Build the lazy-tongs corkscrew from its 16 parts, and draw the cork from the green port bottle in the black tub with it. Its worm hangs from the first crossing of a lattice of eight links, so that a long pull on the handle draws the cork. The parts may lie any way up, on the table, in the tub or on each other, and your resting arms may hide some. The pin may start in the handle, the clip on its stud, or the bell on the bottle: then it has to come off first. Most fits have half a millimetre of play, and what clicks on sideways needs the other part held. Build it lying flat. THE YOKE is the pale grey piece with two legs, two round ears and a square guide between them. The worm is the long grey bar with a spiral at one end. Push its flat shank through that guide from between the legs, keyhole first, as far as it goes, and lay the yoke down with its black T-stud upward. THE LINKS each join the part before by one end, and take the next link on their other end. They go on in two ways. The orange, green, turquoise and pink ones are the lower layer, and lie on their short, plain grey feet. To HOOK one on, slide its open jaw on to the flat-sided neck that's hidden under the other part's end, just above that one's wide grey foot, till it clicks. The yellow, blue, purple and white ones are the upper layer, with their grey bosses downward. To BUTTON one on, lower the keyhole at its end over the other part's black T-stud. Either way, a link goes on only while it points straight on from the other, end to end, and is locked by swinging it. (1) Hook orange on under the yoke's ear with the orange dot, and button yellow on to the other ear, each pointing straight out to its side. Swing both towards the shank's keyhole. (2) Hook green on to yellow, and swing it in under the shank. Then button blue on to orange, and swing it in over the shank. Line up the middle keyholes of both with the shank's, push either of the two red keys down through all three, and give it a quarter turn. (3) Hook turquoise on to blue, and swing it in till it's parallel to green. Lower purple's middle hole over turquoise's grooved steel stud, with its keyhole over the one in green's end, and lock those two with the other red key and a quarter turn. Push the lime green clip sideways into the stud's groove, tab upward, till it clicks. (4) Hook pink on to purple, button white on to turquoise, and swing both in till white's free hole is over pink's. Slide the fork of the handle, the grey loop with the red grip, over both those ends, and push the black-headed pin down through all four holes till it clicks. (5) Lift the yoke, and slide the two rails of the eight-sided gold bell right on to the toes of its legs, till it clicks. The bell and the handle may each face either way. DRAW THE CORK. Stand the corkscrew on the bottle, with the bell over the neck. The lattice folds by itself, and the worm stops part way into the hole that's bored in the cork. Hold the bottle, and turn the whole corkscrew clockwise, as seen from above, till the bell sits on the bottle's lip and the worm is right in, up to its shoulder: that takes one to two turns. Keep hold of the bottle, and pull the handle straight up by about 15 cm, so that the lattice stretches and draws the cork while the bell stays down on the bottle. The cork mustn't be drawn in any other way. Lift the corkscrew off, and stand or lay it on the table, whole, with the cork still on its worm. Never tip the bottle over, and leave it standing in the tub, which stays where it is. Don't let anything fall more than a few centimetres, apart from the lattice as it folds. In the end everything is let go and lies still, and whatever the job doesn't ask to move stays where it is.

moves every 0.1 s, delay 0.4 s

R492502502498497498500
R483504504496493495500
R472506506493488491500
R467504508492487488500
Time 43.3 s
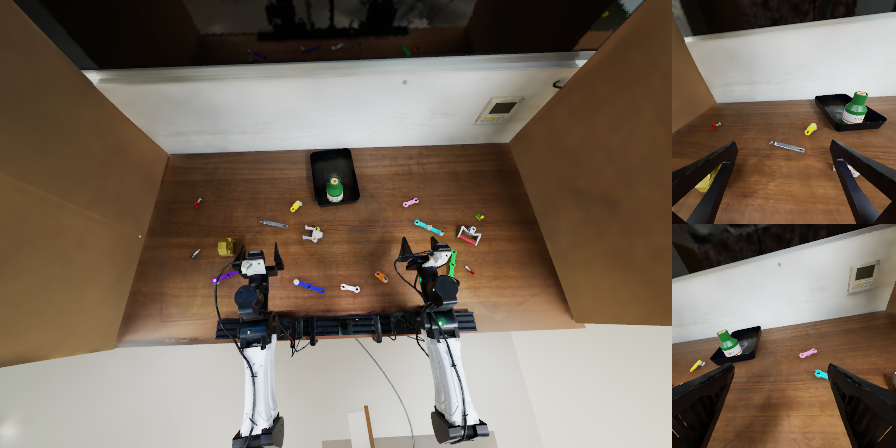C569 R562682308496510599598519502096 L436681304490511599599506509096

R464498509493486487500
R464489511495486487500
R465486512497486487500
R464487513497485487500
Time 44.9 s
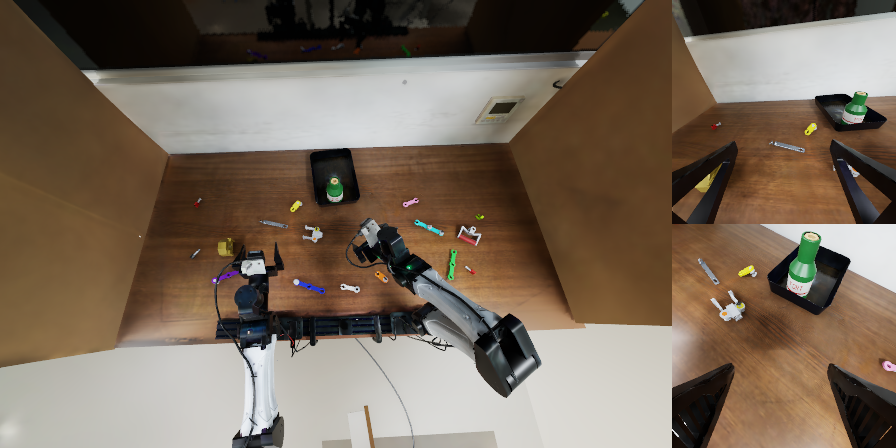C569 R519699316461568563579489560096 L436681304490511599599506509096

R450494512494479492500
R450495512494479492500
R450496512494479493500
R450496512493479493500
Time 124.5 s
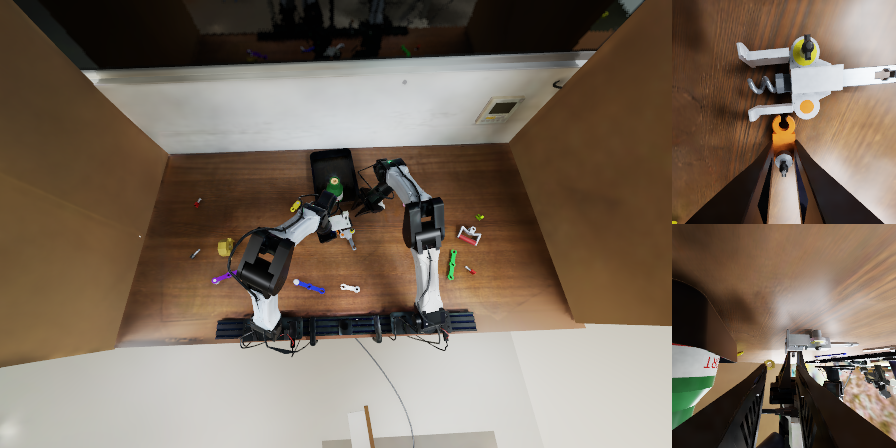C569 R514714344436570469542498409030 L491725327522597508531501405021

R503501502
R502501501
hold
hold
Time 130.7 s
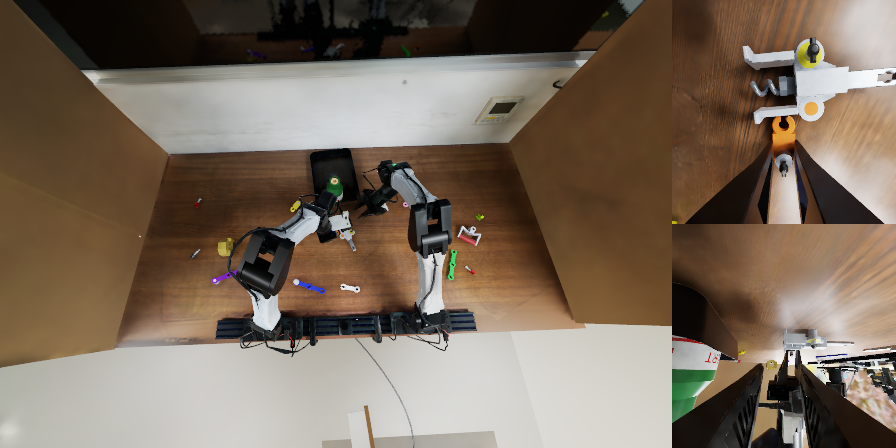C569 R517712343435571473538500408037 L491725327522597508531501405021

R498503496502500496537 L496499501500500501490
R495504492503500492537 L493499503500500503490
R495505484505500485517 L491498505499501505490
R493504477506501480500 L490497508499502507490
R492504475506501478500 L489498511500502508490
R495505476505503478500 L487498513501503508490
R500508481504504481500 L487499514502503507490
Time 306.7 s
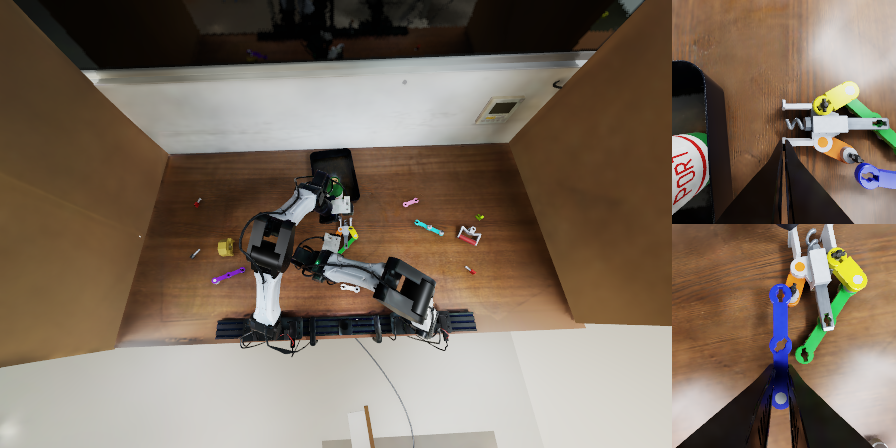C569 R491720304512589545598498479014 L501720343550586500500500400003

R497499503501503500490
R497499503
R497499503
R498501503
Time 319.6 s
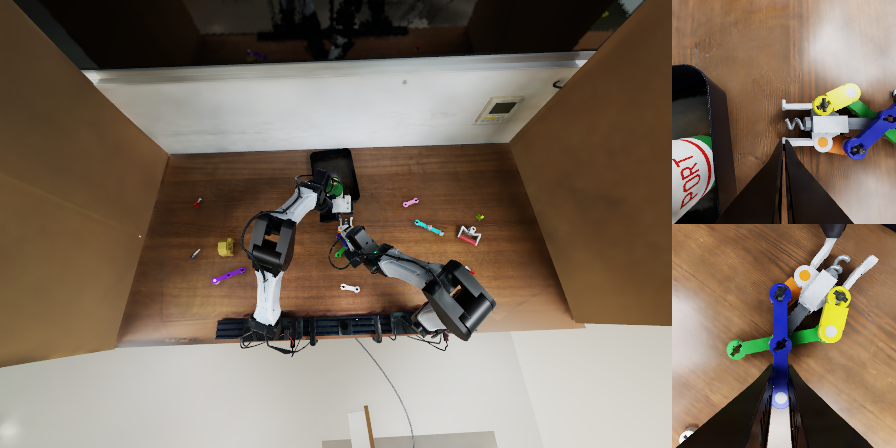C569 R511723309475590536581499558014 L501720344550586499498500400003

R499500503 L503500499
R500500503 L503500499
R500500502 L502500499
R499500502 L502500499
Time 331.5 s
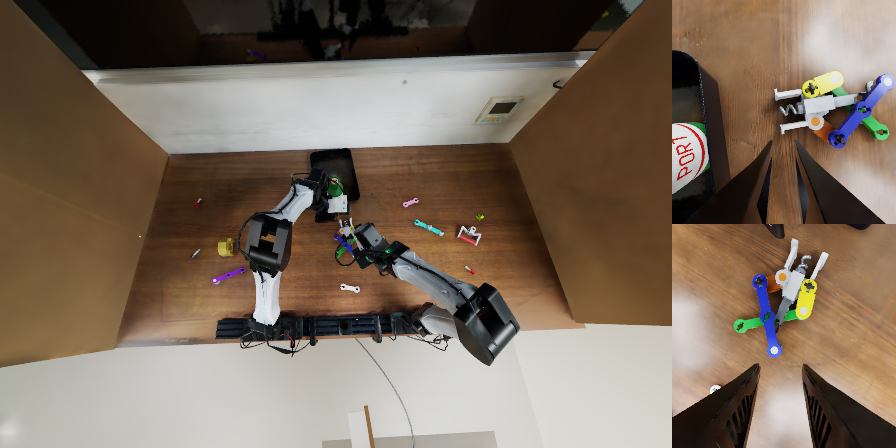C569 R520711305481593532587501549043 L497716342548587495497496400022

R526498503496527499500 L500503500
R526497504497527499500 L500503500
R526497504497527499500 L500503499
R526498503497527499500 L500503499
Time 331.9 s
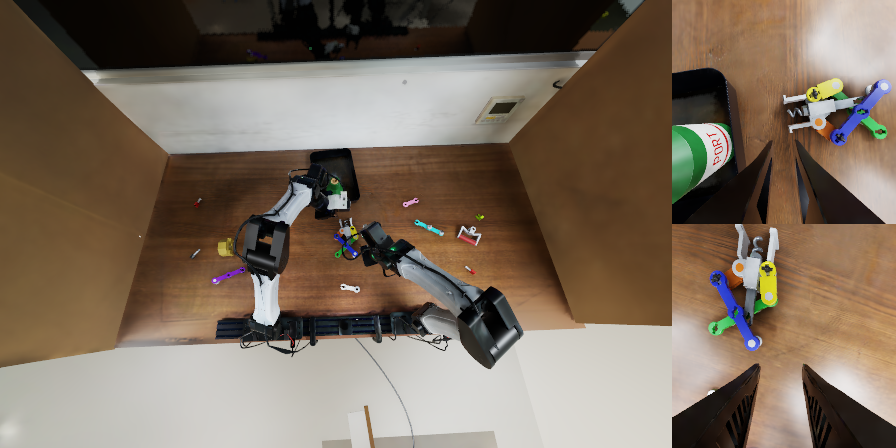C569 R528711304491595530597501525043 L497712343549587498497500400022

R526497503497527498500 L500503499
R526497503497526498500 L500503498
R526497504498526498500 L500503498
R526497505499526498500 L500503499
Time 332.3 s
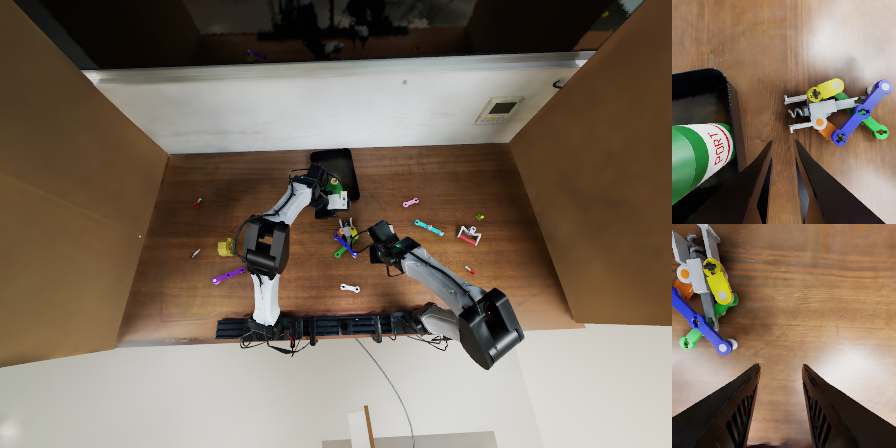C569 R537712303501597526600500498043 L497712344550587499497500400022

R526497504498526497500 L500503498
R526498504498526497500 L500503498
R526498504498526496500 L500503498
R527498505497526496500 L500503498
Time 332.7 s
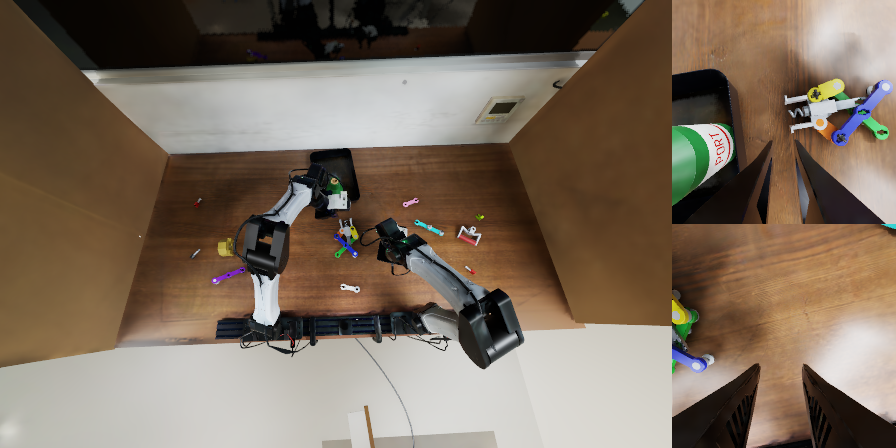C569 R546713302509598520596497472043 L498712344550587499497501400022

R527498505497526496500 L500503498
R527499505498526495500 L500503498
R527499504498526495500 L500503498
R528499504498526495484 L500503498
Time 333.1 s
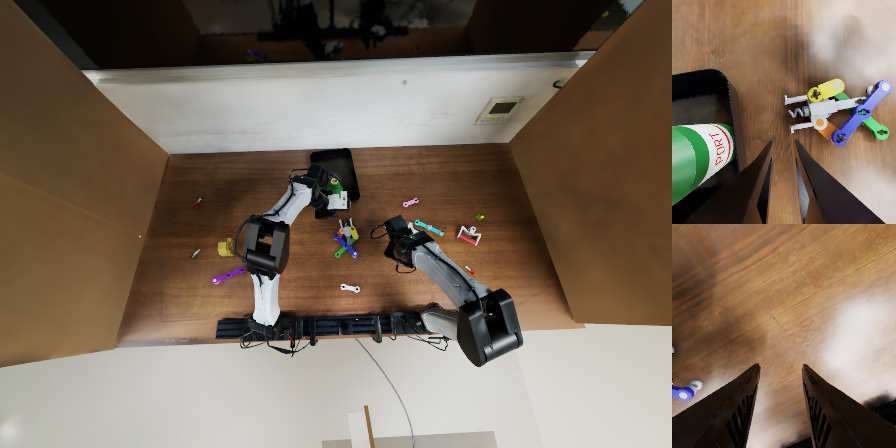C569 R554713302516598513585493447043 L498712344550587499497501400022

R529498504498526494484 L500503498
R529499504498525494492 L500503498
R529499504497525494500 L500502499
R529499503497525493500 L500502499
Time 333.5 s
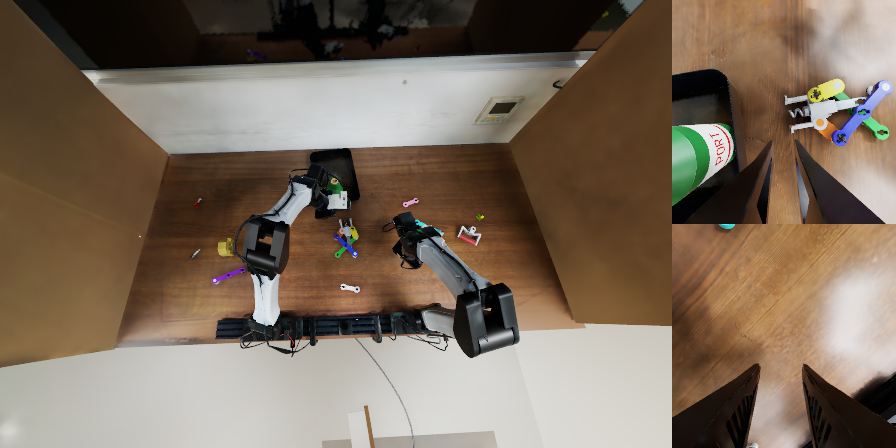C569 R563714301522597505567488427039 L498712344550587499497501400022

R529499503497525493500
R530499503497525493500
R531499503497525492500
R531499503497525492500
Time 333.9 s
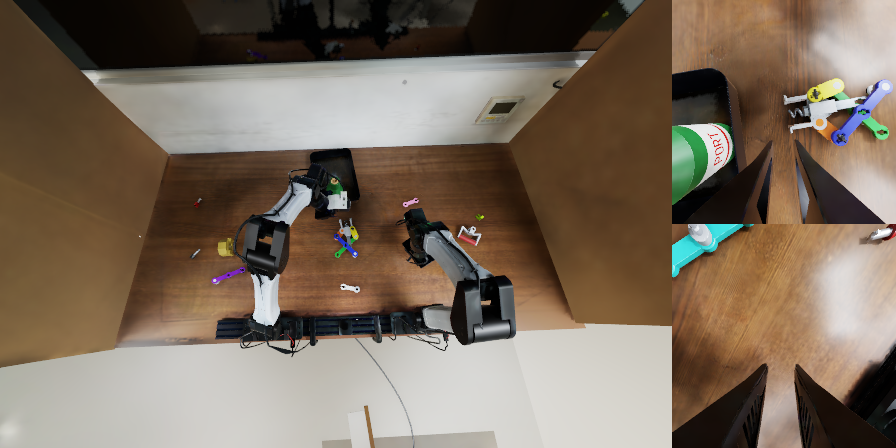C569 R572715300526596495545483412028 L498712344550587499497500400022

R531500502497524492500
R531500502497524491500
R531500501497524491500
R532500501496524491500
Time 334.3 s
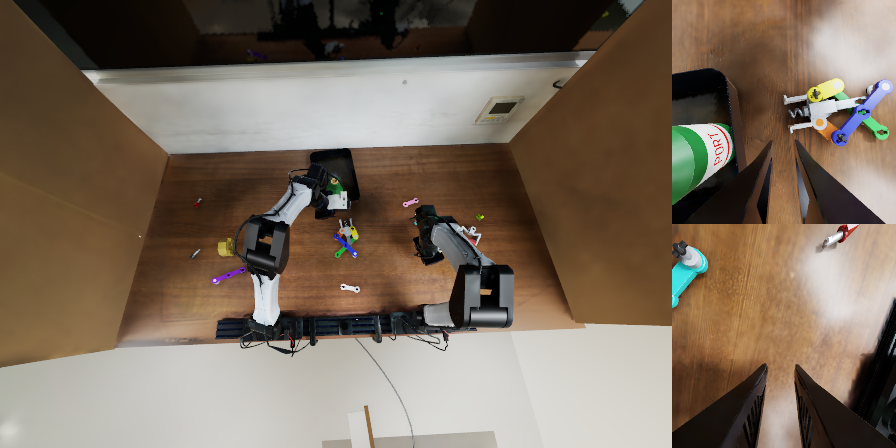C569 R581715299529594484519478404028 L498712344550587499497500400022

R533500501496524491500
R533500501496524490500
R533500500496524490500
R533501500495524490500
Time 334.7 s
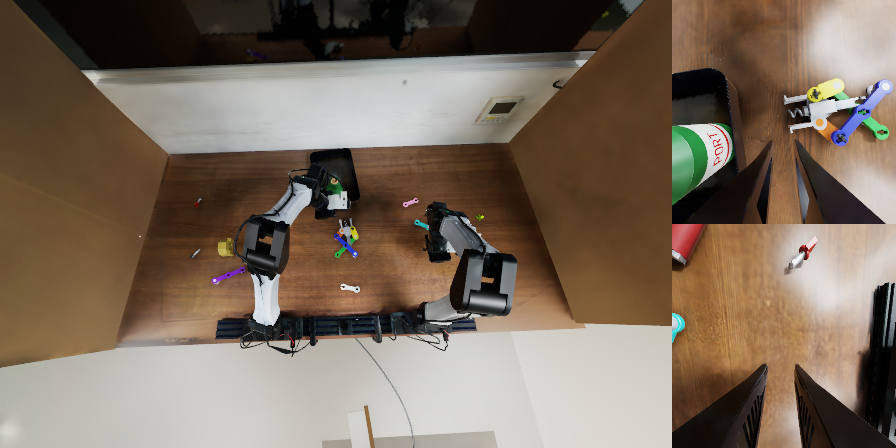C569 R590716298529592473492475404028 L497712344550587499497500400022

R533501500495524489500
R533501500495523489500
R530501499495521490500
R525501500496516491500
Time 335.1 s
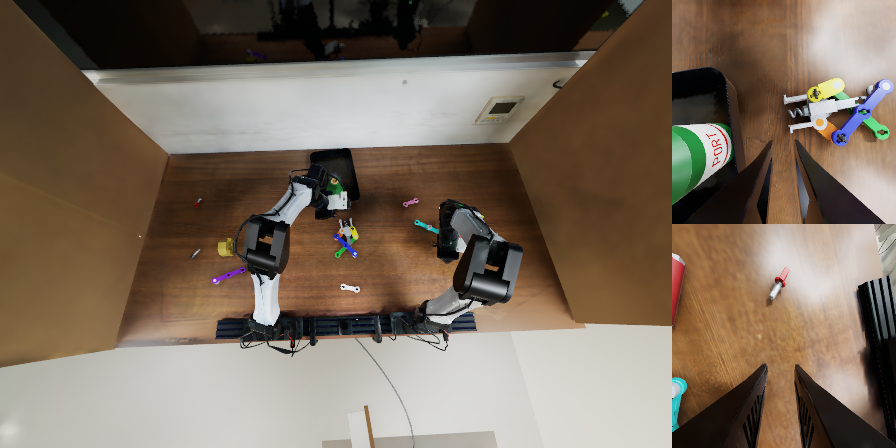C569 R600717298528588462466472410028 L497713344550587499497500400022

R521502500496513492500
R518501500496511493500
R517501500496510494500
R515501500496509495500
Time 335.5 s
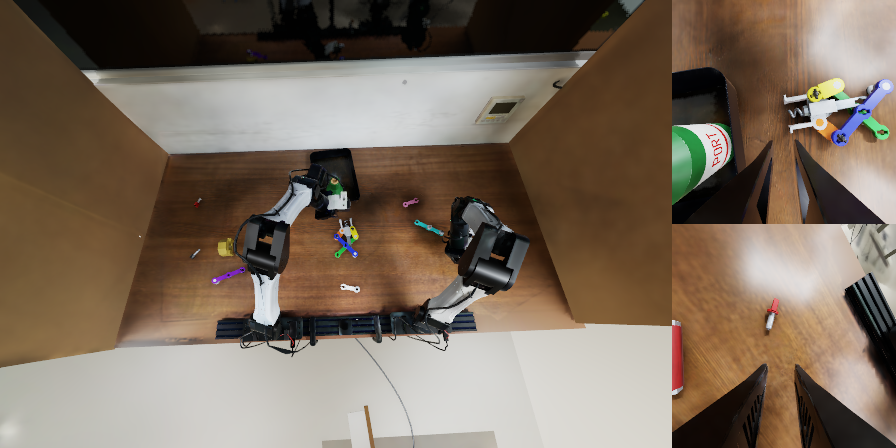C569 R609717297525584452443473422028 L497713344550587499497500400022

R513501500496507496500
R512502500496506497500
R512502500496506497500
R513502500495507496500
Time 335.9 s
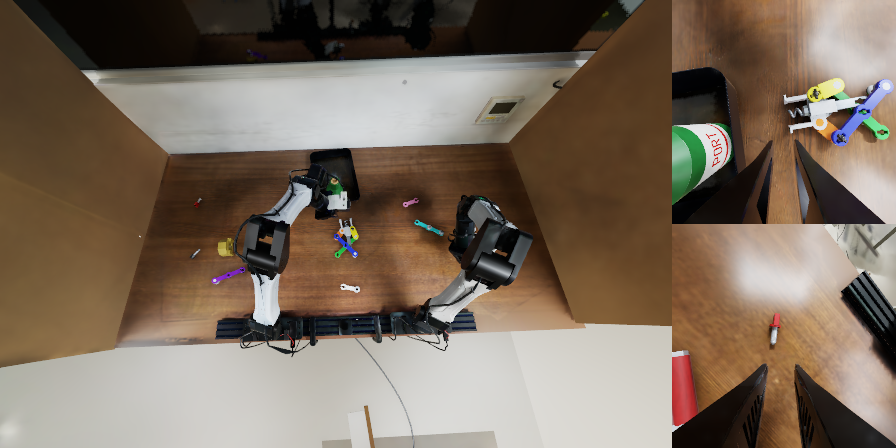C569 R613717296523582448433475430028 L497713344550587499497500400022

R511502500496505497500
R508502500497503498500
R506502500497501499500
R505502501497501499500
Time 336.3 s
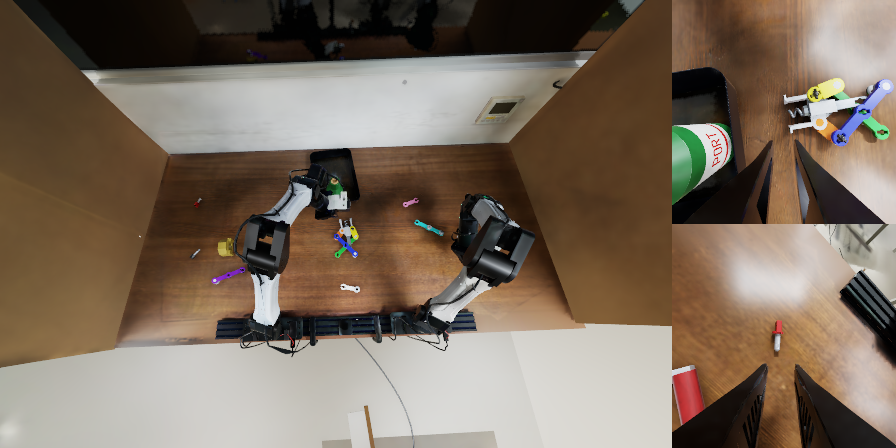C569 R616717296522581445428476435028 L497713344550587499497500400022

R505502501497500499500
R505502501497500499500
R504501500497500499500
R503500500
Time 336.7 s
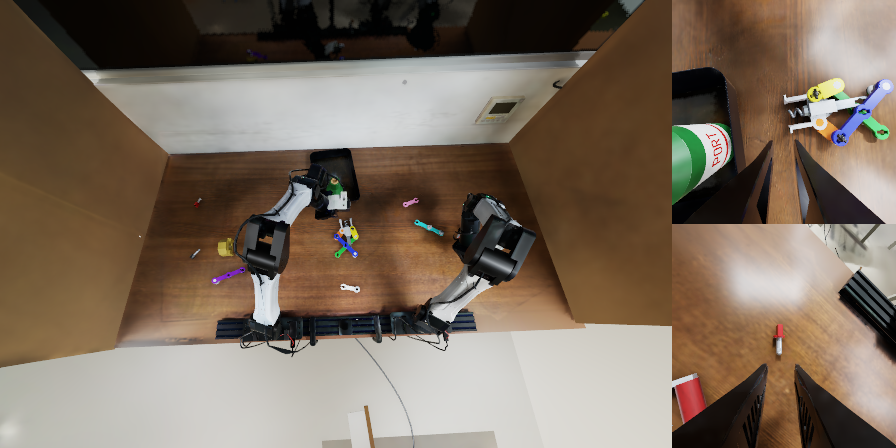C569 R617717296521580444425476438028 L497713344550587499497500400022

R502500500
hold
hold
hold
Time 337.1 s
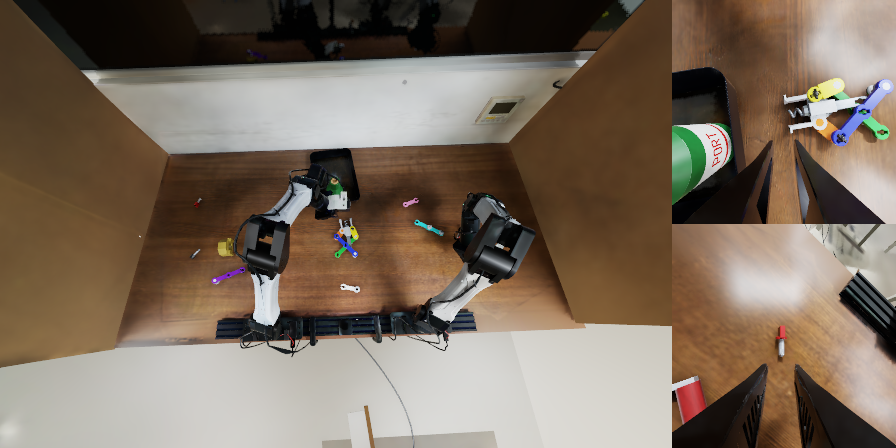C569 R618718296522579442425476438028 L497713344550587498497500400022

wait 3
R501505496500498500494
R502509492500497500494
R503513488500496501500
R501513484498496502500
R500510486498496502500
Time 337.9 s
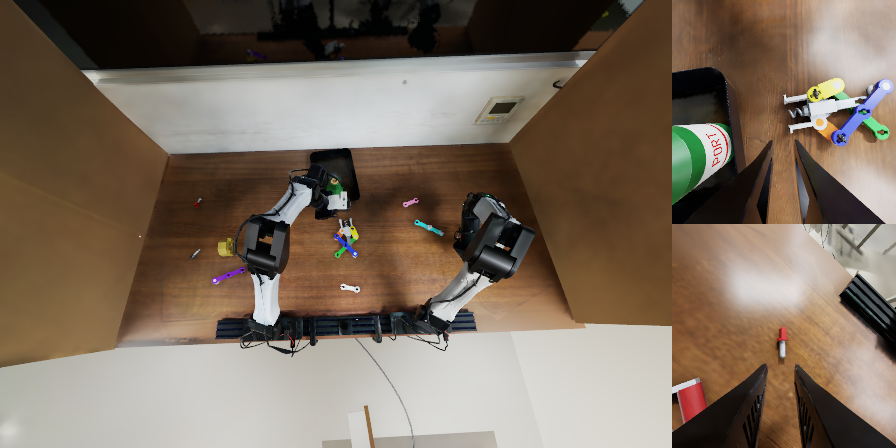C569 R619718296522578442425476439026 L497713344550587498497500400022

R500508489499496502500
R499505492499497501500
R499505492499497501500
R499506491499497501500
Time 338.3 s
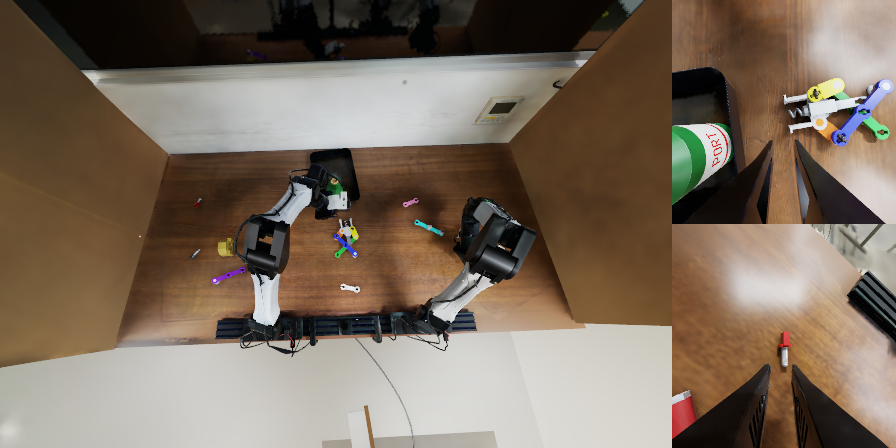C569 R620722294523579443425477438022 L497713344550587498497500400022

R499507490499497502500
R499506491499497502500
R499505492499497502500
R498503493
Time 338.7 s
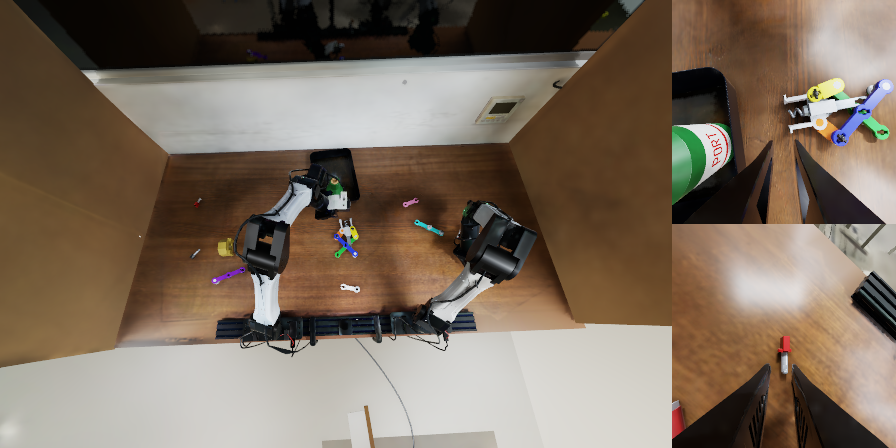C569 R621724293524579443425477437022 L497713344550587498497500400022

R498502494
R497502495
R497502495
R497501495
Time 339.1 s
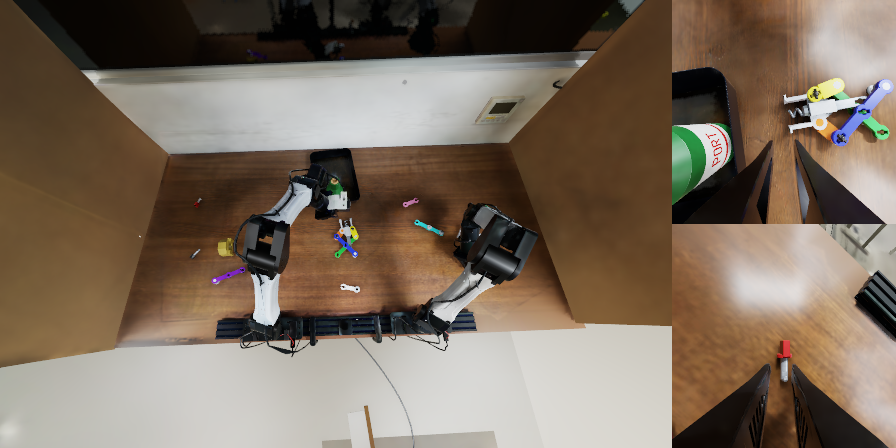C569 R621725291524579443426477437022 L497713344550587498497500400022

R497500496
R497501498
R497501499
R497501500
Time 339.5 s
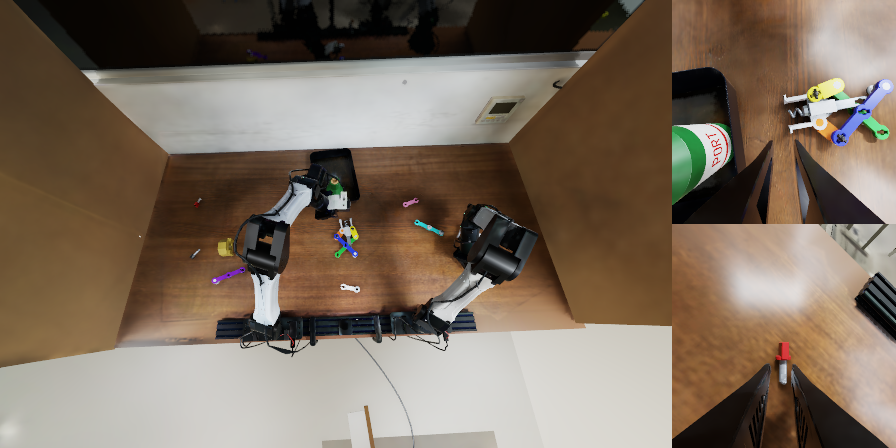C569 R621725291524578442426476437022 L497713344550587498497500400022

R497501500
R497501500
R497500501
R498500501
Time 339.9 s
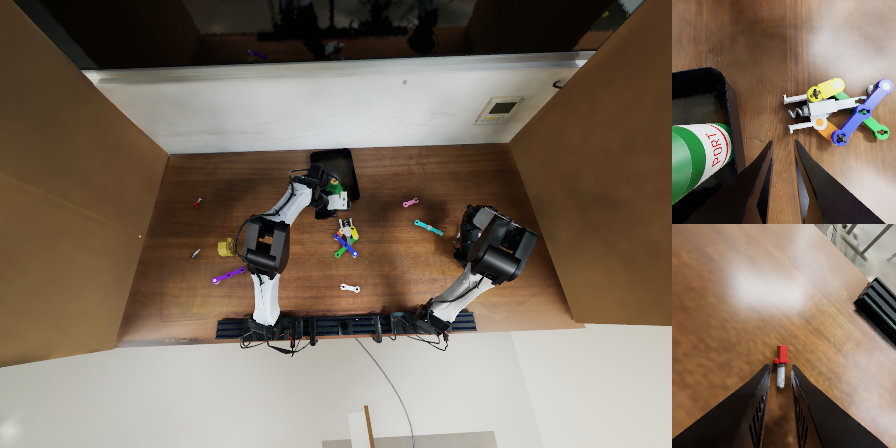C569 R622725290525577442428475436022 L497713344550587498497500400022

R498501501
hold
hold
R499500501501501500479
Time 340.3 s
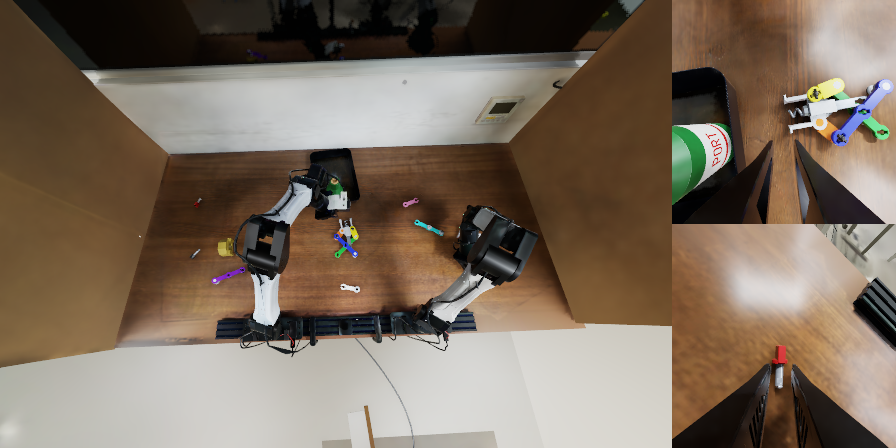C569 R621725290525578442428475435022 L497713344550587498497500400022

R499500501501501500479
R501499501500500499493
R501499500500500499493
R501499501500500499493
hold
R501491500 L495493489499497498500
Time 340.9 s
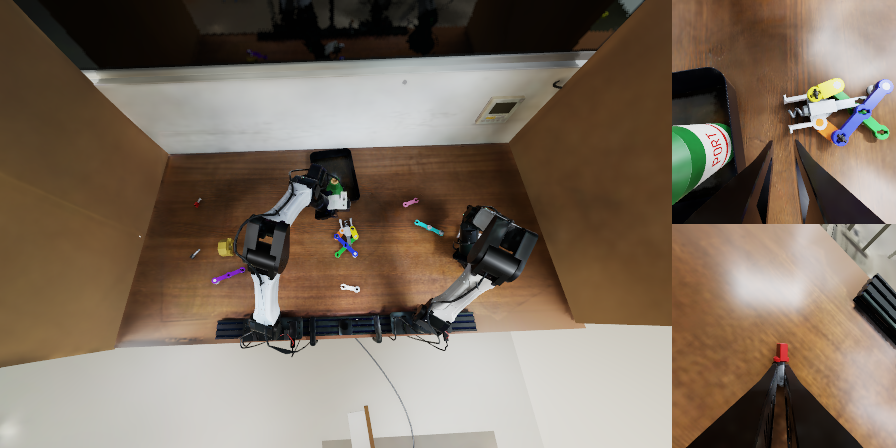C569 R621726290524579443428475436008 L497713344550587498497500400022

R501484500 L490486479498495497500
R501475500 L486475471498492495500
R504468502 L485458475502490493500
R506465505502499497493 L485453476504489492500
R508474508503499496493 L491464485504491493500
R508475508502499496493 L491470483502491494500
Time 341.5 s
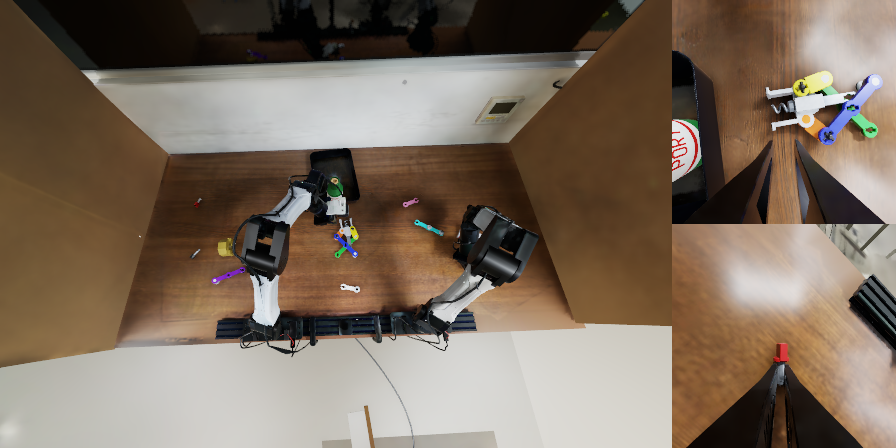C569 R620724289522579442428473436008 L495716337549587493498493400022

R507475506501499497493 L489472478500491494500
R507471506501499496493 L485467471500489493500
R508476507502499496493 L489469482502492494500
R503483507504497498493 L490470481501492494500
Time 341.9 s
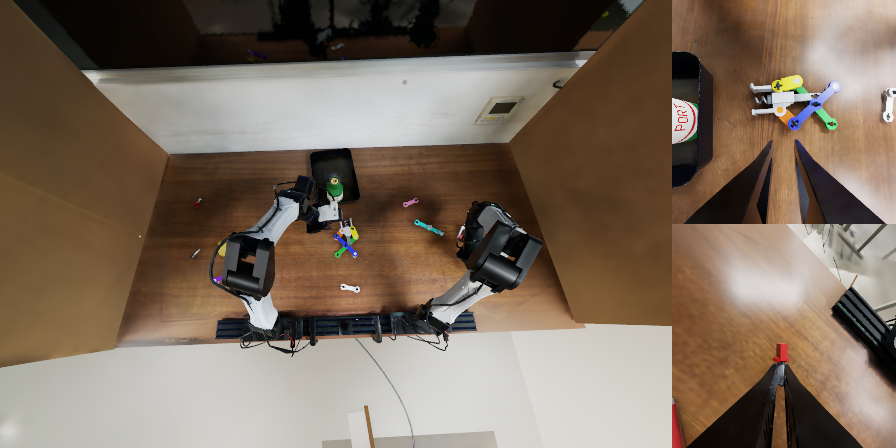C569 R619716288521579442428473436008 L491707328554584498507494400022

R498489507504494500493 L488473475499491494500
R493490505504492503493 L484470467498489493500
R494493503502492502493 L490473479501492494500
R489496502502490504493 L490473480501492494500
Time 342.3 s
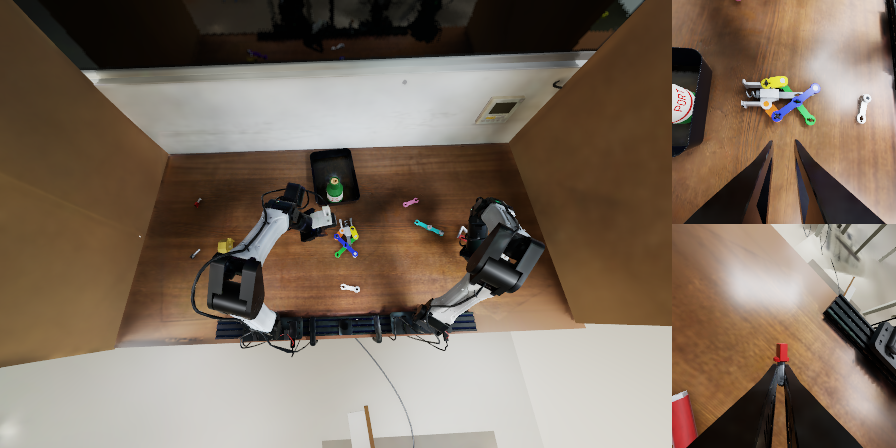C569 R619711289521579442428473437008 L487700321558581502514492401022

R485496502503488506493 L488476474499491494500
R481495502505486508493 L485473467498490494500
R488495503504488505493 L491476479501492495500
R487496502503488506493 L491477479501492494500
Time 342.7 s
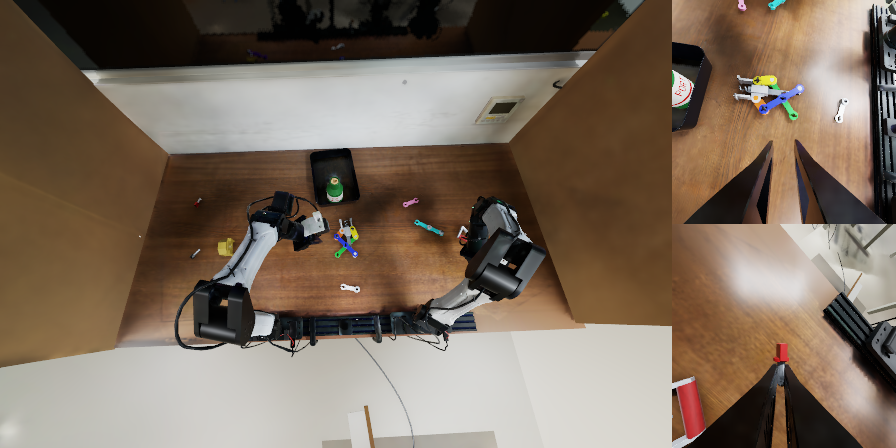C569 R617709289521582447431474432008 L483694312561579505522489403022

R485497501503486507493 L488478473499491494500
R481497502504485508493 L485474467499490494500
R487496502503488505493 L491478479502493495500
R486497502503487506493 L492480479501493495500
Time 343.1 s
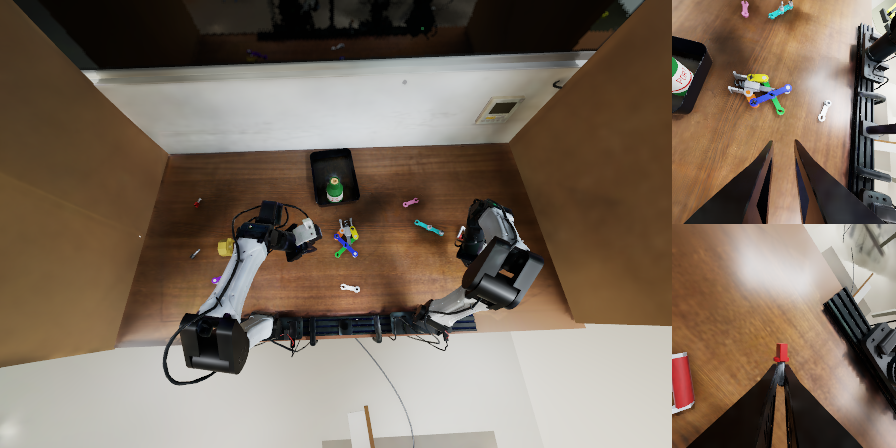C569 R612708290520586454440473424008 L478688303564576508529485406022

R483498501504485507493 L490481473499492494500
R482497501504484507493 L489480472500492494500
R479495502505481508493 L501489483503495495500
R475496502506479509493 L512502491503498496500
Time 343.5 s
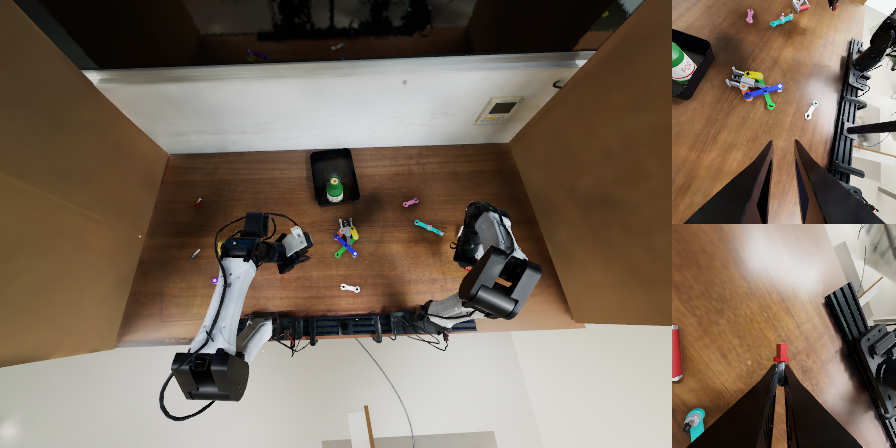C569 R606707289518590460451473417008 L474682294567574512537481409022

R472496502507477511493 L512505495501499497500
R471496502508476511493 L507501495499498498500
R471497503508475511493 L503497498
R471497502507475511493 L502497499
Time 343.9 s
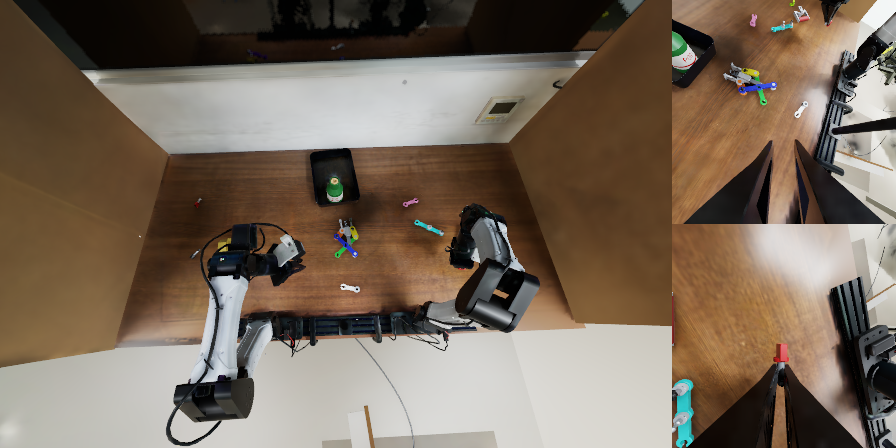C569 R600706289516594468466475409008 L472678287569571515543478412022

R471497502507474511493 L502497499
R471497502508474510493 L502497499
R471497502508474510493 L501497499
R471497502508474510493
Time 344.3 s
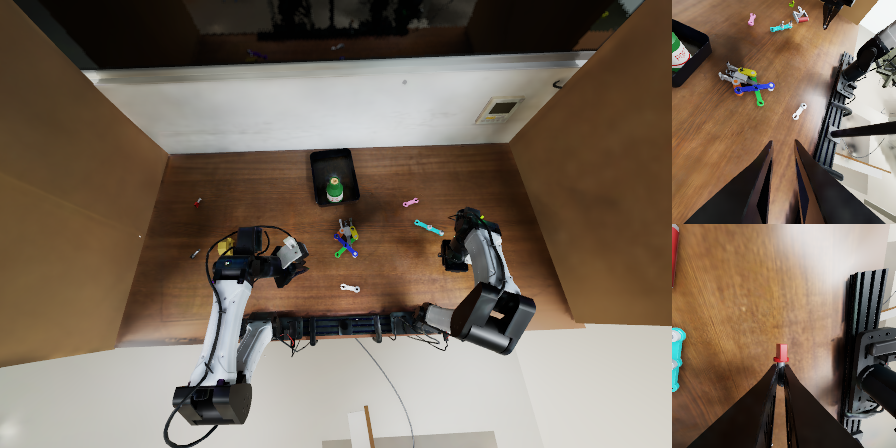C569 R591705290510598481489482402008 L473679286569570515544475413022

R471498502508474509493
R470498501509474509493
R470497501509474509493
R471497501509474508493
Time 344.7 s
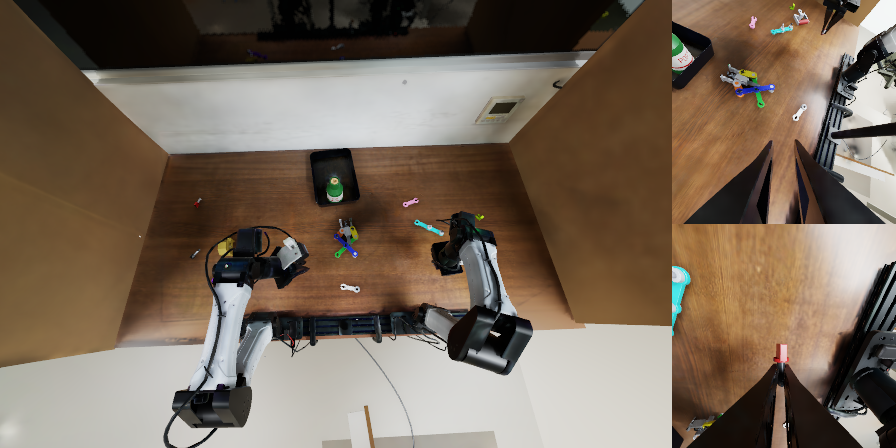C569 R582704290503600493515492401008 L474679286570570516544477413022

R471497502509474508493
R471497501509474508493
R471497501509475508493
R471497500510474508493
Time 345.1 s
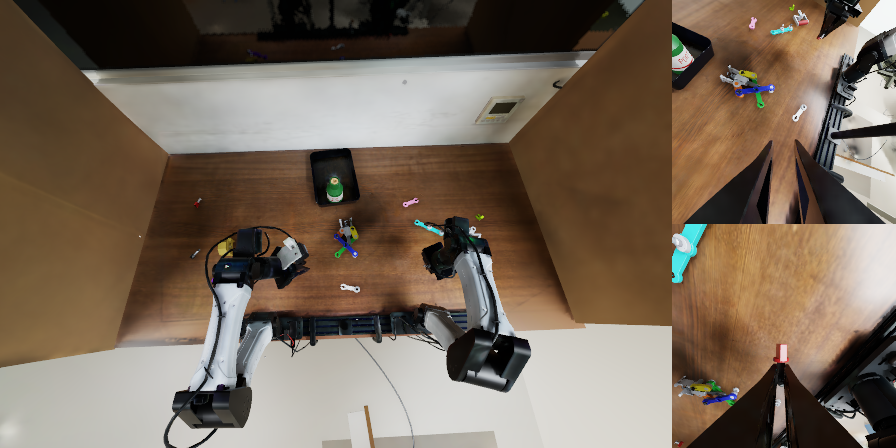C569 R573703290494600503538505408008 L474679286570570517544477413022

R471497500510474508493
R470496500510474507493
R470496500511474507493
R471496500511475507493
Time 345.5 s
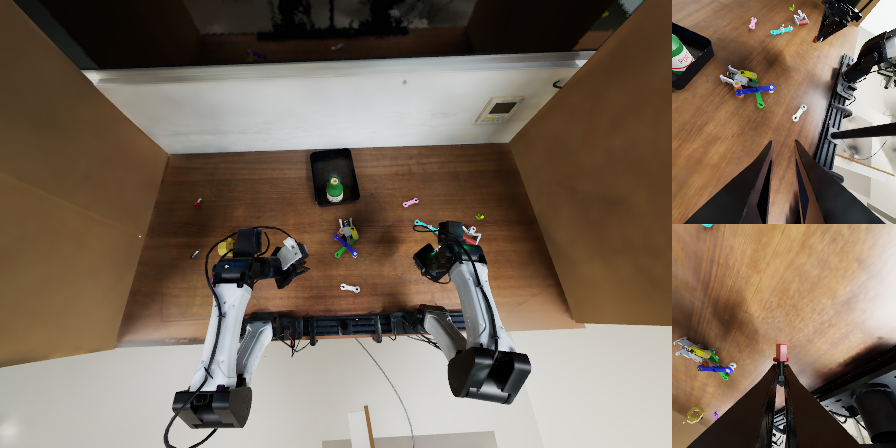C569 R564701290484598511558518421008 L474679286570570517544477413022

R471497499511475507493
R471496499511475507493
R471496498511475507493
R471496498511475507493
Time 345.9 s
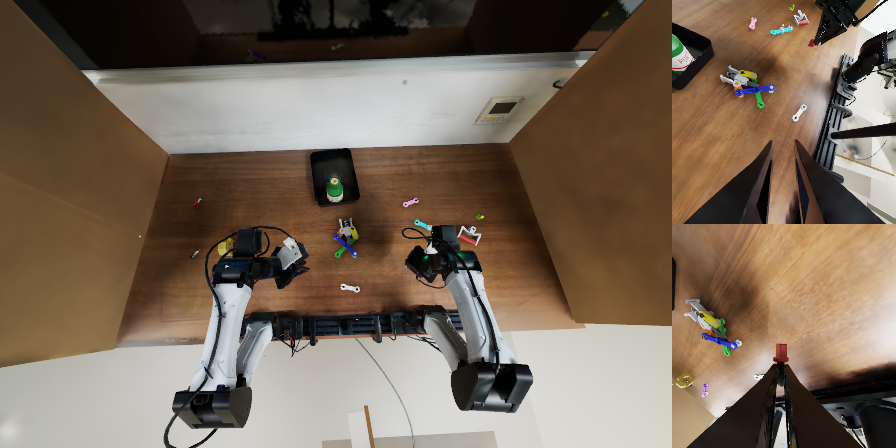C569 R555700290473595518574532441008 L474679286570570517544477413022

R470496497511475507493
R470496497512475507493
R471496497512475507493
R471495497512475507493
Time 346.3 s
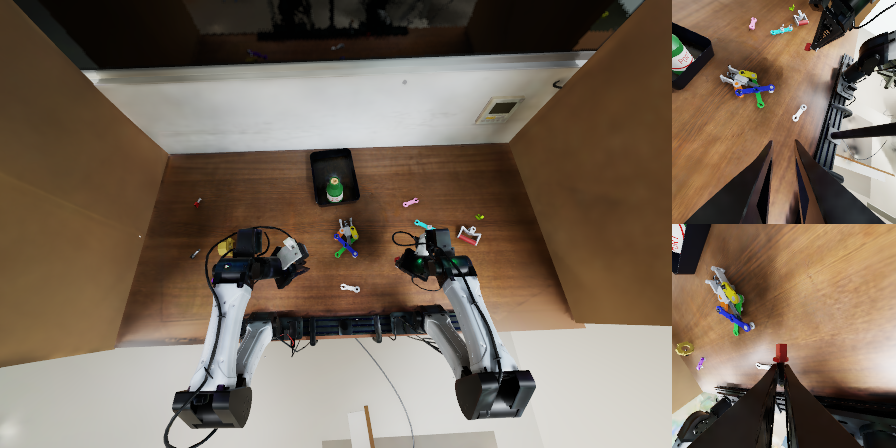C569 R547699291462590522583544464008 L474679286570570517544477413022

R471495496512475507493
R471496496512475507493
R472497495512476507493
R472497495512476507493
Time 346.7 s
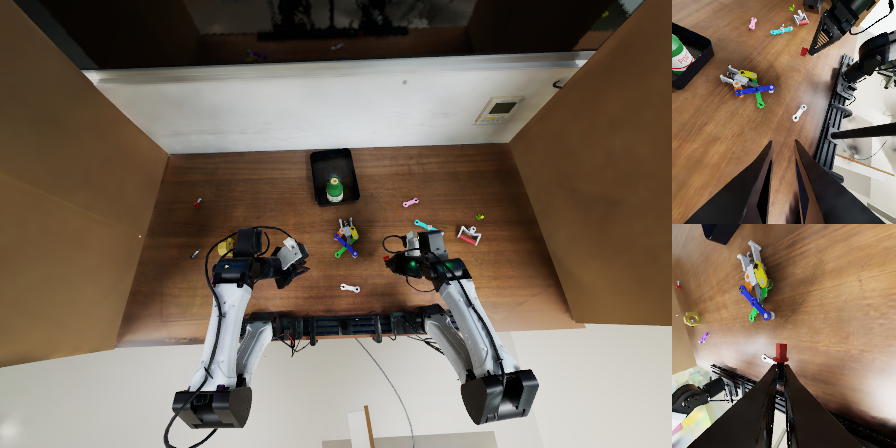C569 R538698291450584523585553491008 L474679286570570517544477413022

R472497494512476507493
R472497494512476507493
R472498494513476507493
R472498493513477507493
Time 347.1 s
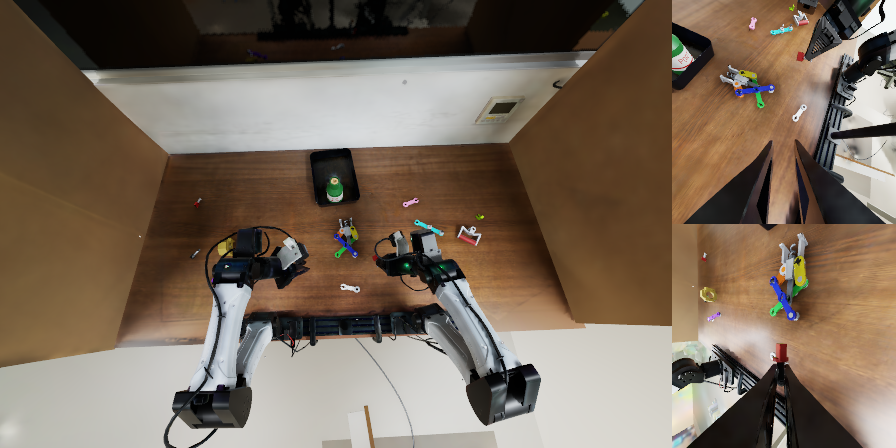C569 R530696291439576523579558519008 L474679286570570517544477413022

R472498493513477507493
R473498493512477507493
R473499493512477507493
R473499492513477508493
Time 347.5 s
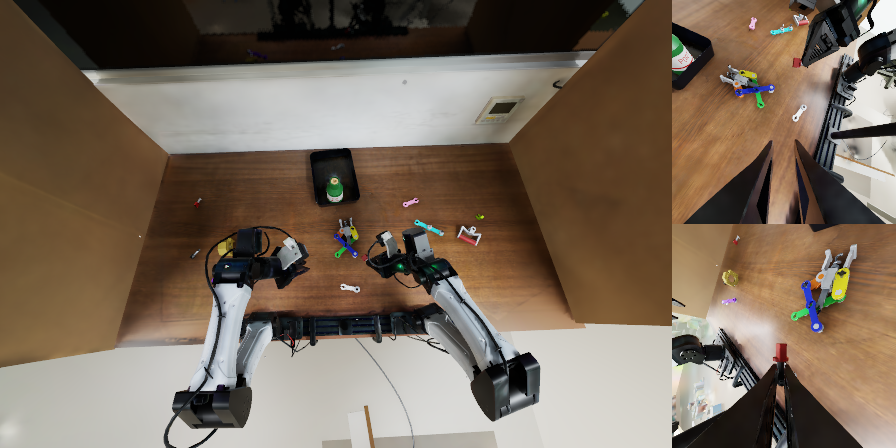C569 R521695291429568519568558545008 L474679286570570517544477413022

R473498492514477508493
R474499491513478508493
R474498491513478508493
R474498491513478509493
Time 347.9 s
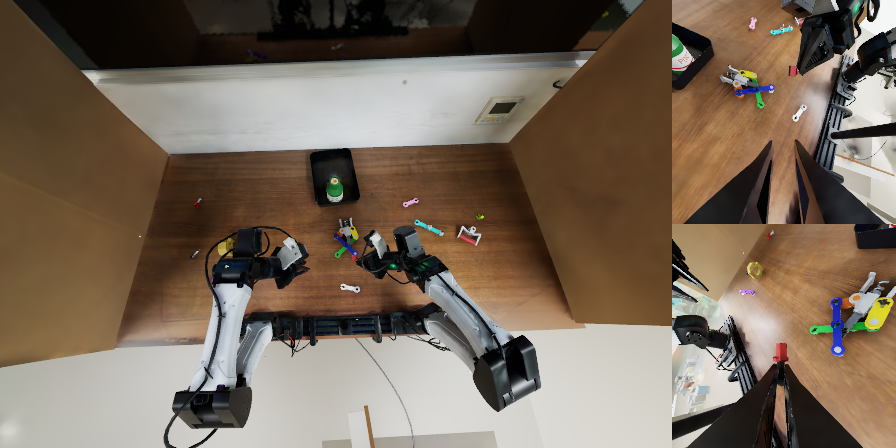C569 R513693291421559513551554567008 L474679286570570517544477413022

R474497492514478509493
R474496493515478510493
R473493495516478511493
R472491496516479512493
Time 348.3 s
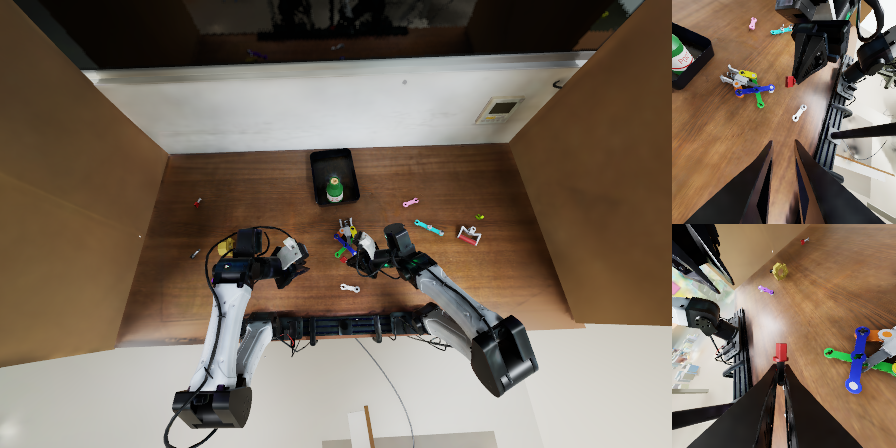C569 R505693290414551504531545584008 L474679286570570517544477413022

R471488498516479512493
R473487499516481512493
R478488500513485510493
R481489500511487509493
